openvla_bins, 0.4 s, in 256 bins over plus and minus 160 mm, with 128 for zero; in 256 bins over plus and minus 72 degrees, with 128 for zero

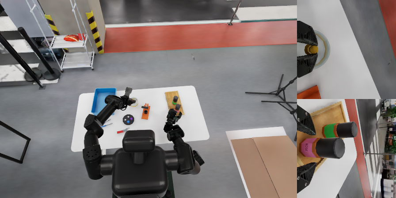R 262 107 1542, 42 -48 77, 89 38 -25, 59. L -147 11 1579, 26 -7 96, 91 34 -23, 18. Camera 1405, 1 -54 -84

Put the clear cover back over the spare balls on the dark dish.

116 135 98 128 128 128 161 90 166 78 128 159 176 1
